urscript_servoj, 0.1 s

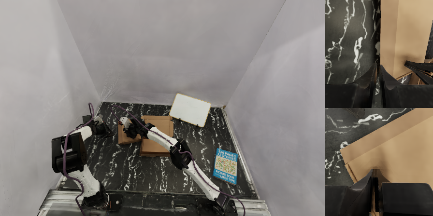R joints 50 157 143 -24 -21 -16, 394 249 52, 19 78 -59, 97 -24 0, 3. L joints 22 104 61 -16 33 -14, 394 355 62, 60 -34 -72, 24 -79 57, 3. Camera -104 6 887, 68 0 -73, 3 -100 3
servoj([0.8748, 2.7447, 2.4871, -0.4254, -0.3593, -0.2725]) # right
rq_move(248) # right
servoj([0.3776, 1.8190, 1.0613, -0.2789, 0.5709, -0.2428]) # left
rq_move(246) # left

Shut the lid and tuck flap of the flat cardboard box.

servoj([0.8734, 2.7415, 2.4614, -0.4316, -0.3602, -0.2736]) # right
rq_move(251) # right
servoj([0.3022, 1.8201, 1.0032, -0.1697, 0.5343, -0.3328]) # left
rq_move(247) # left
